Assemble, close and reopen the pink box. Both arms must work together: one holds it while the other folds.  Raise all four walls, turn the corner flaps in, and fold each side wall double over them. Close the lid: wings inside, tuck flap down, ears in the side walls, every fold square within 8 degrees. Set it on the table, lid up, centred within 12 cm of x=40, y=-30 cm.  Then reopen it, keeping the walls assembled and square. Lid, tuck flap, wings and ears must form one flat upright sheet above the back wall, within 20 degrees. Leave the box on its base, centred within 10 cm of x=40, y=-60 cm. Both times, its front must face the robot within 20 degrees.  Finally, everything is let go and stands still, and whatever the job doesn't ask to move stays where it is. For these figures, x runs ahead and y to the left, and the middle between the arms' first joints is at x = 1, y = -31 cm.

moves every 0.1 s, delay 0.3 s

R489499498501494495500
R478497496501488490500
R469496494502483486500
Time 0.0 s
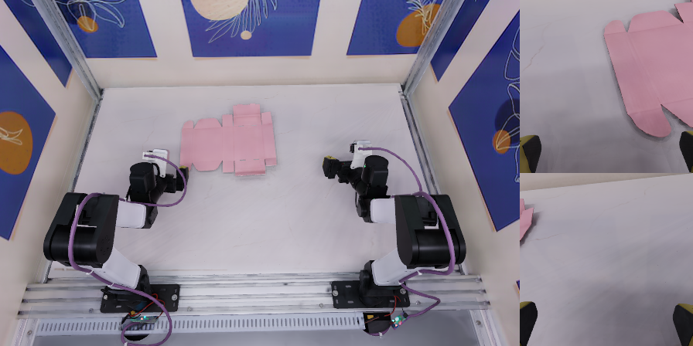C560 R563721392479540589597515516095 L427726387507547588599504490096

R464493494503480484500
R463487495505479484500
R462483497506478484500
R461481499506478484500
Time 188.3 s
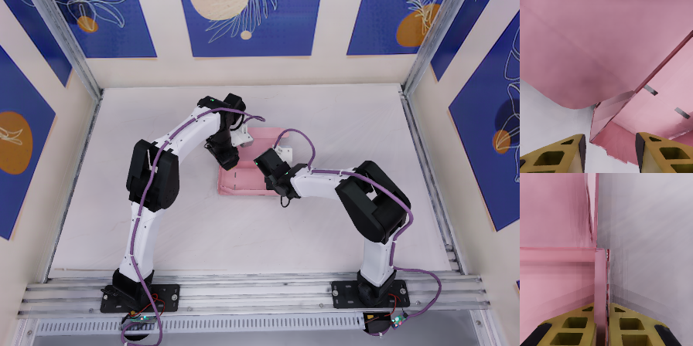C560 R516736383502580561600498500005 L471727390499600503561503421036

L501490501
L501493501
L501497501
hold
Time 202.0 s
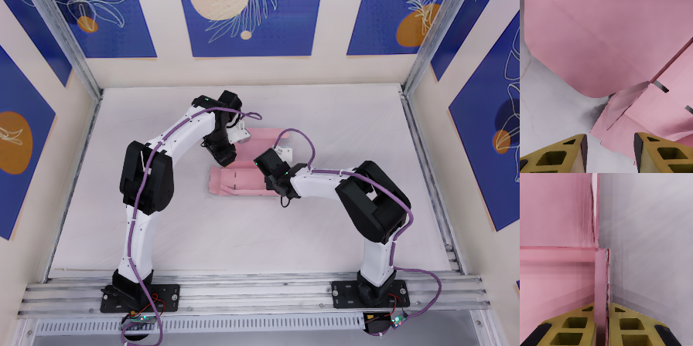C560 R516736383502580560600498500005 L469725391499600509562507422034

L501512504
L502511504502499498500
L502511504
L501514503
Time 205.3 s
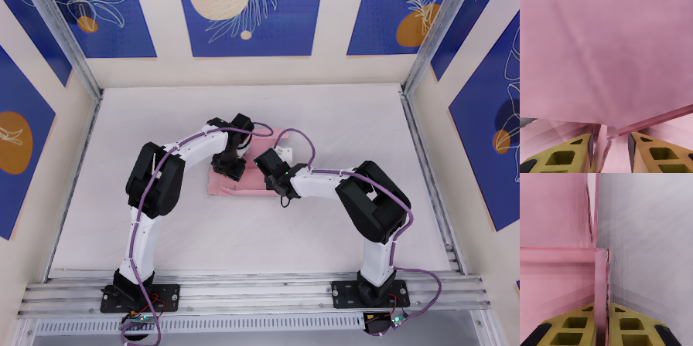C560 R516736383502580560600498500005 L475738383498600507592505461025

L507484507503477496494
L506484507503475496494
L505487505503482497494
L503489502501488498495
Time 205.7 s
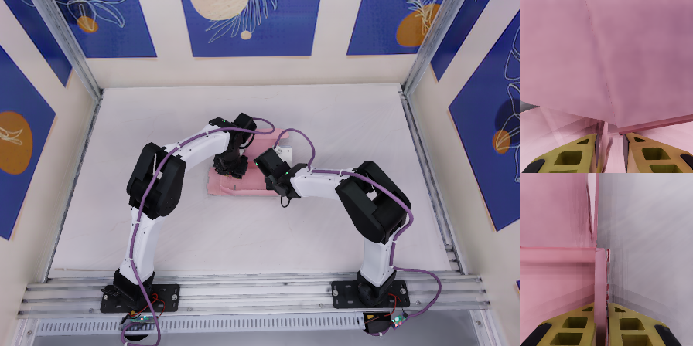C560 R516736383502580560600498500005 L477737384499600509598503479018

L503490502501494499500
L503490502501497499500
L503490502
L503490502
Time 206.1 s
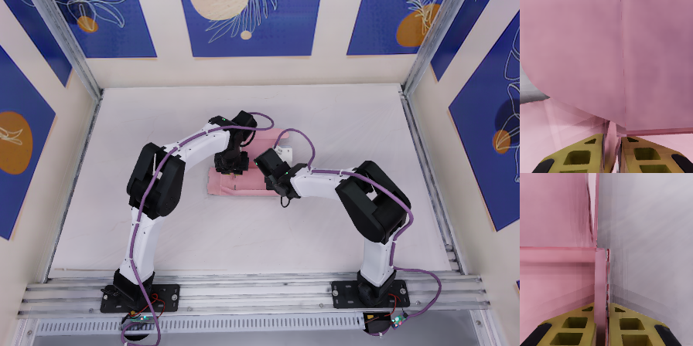C560 R516736383502580560600498500005 L478736385500599510600501496011

L502491501
L501493499
L500496498
L500497498
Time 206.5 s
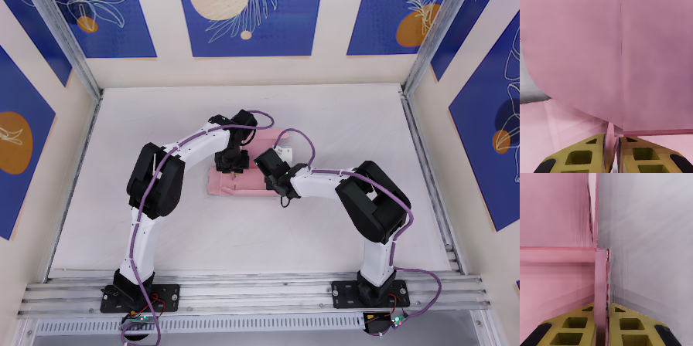C560 R516736383502580560600498500005 L479735386501599511600500498010

L500497499
L500498500
hold
L501498501
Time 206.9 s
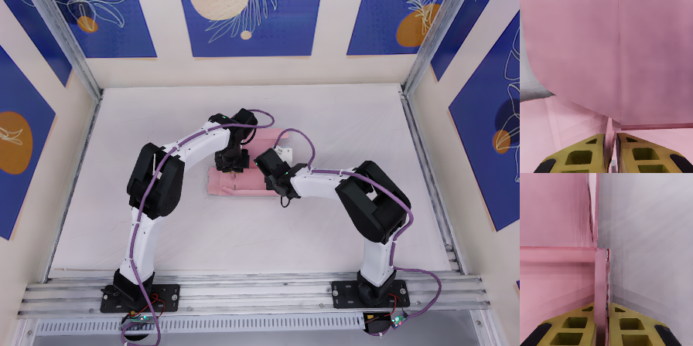C560 R516736383502580560600498500005 L479734385500599511600500498010

L501498501
L500498501
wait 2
L500499500501500500513
L500499500501500500513
L500499500501500500508
hold
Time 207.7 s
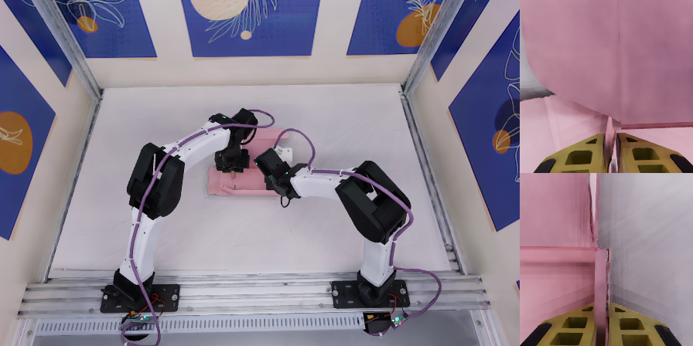C560 R516736383502580560600498500005 L479734385500599510600500498012

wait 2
L500478500
L500457501
L500458501
L499469500
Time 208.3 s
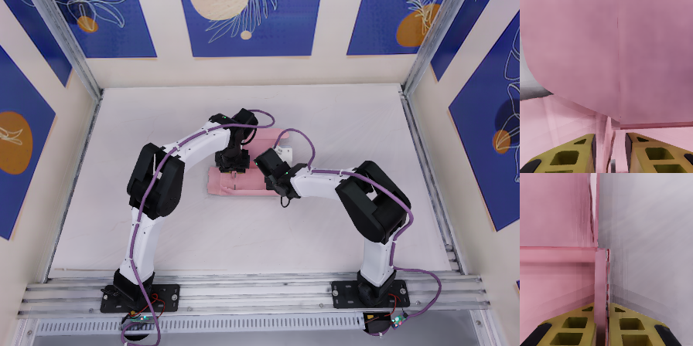C560 R516736383502580560600498500005 L479734385500599510600500498022

L491488489497493501500
L487500483494486502500
L485502481493480501506
L484501478493476500506
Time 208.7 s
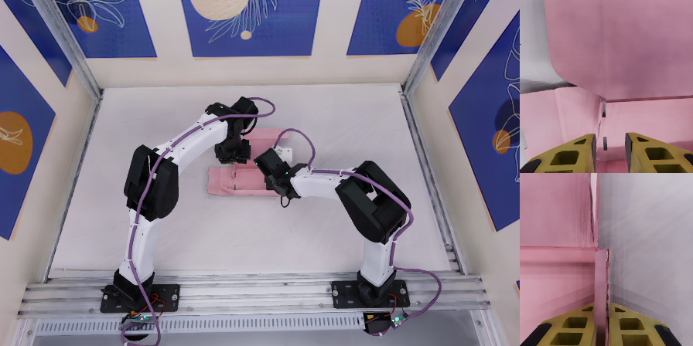C560 R516736383502580560600498500005 L480723387502599514600498498022

L483501478493475500506
L484501478493474499500
L488502484494481499500
L489503484494482499500
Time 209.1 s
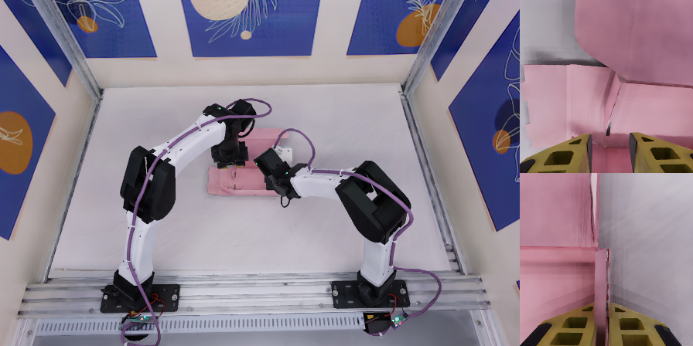C560 R516736383502580560600498500005 L478722382500599510599498515028

L489503485494483499500
L488504484494483499500
L490502488495487499500
L491502489495487498506
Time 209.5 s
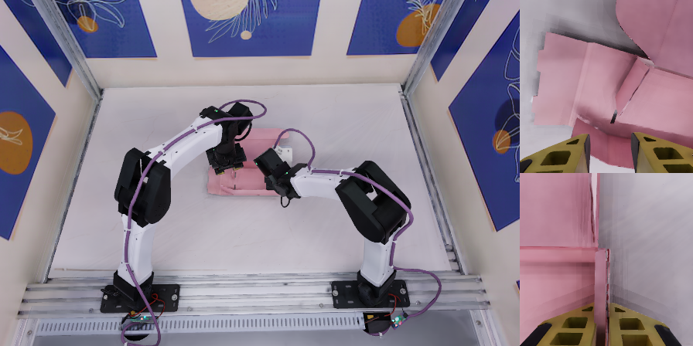C560 R516736383502580560600498500005 L475722379499600508595499532030

L490503489494487498506
L489503487494486498500
L488503487494485498500
L490503489495488499500
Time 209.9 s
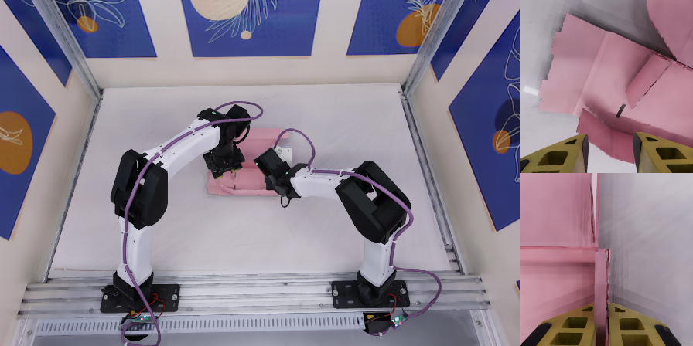C560 R516736383502580560600498500005 L474722376498600507590499543034

L492502493495492499500
L494503495496495499500
L494503495496496499500
L494503495496496499500
